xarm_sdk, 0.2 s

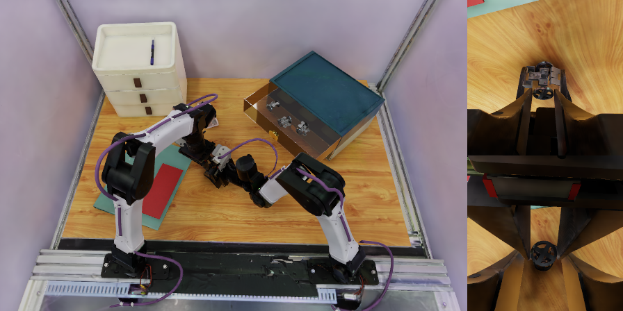R 325 105 27, 49 84 -24, 87 -49 6, 45. L 330 110 51, 1 -1 -100, 86 -51 2, 24. Camera -164 1 957, 51 2 -86, 3 -100 -1
right.set_servo_cartesian([325.5, 105.4, 27.0, 165.1, -75.6, 75.3])
right.set_gripper_position(450)
left.set_servo_cartesian([329.9, 110.2, 51.0, 179.1, 0.3, 59.4])
left.set_gripper_position(242)

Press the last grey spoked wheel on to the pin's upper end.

right.set_servo_cartesian([325.3, 105.4, 27.0, 165.1, -75.6, 75.3])
right.set_gripper_position(396)
left.set_servo_cartesian([329.5, 111.1, 45.3, 179.4, -0.2, 59.2])
left.set_gripper_position(177)
